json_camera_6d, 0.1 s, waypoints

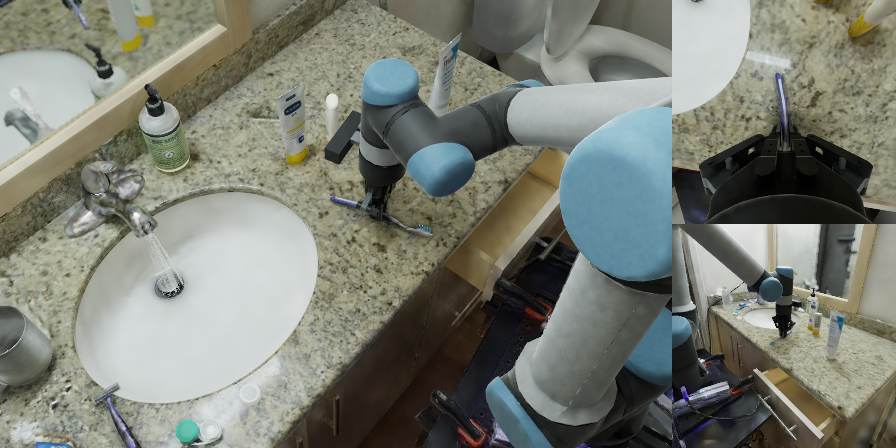R 72 -27 1106, 0 57 82, 49 -72 50, 10. Camera 921, 0 -57 -82
{"arm": {"position": [0.072, -0.027, 1.106], "rotation": [-0.874, -0.401, 0.274, 0.485, -0.719, 0.497], "gripper": 0.010}}

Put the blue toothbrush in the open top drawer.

{"arm": {"position": [0.109, -0.061, 1.066], "rotation": [-0.876, -0.399, 0.269, 0.481, -0.722, 0.497], "gripper": 0.000}}
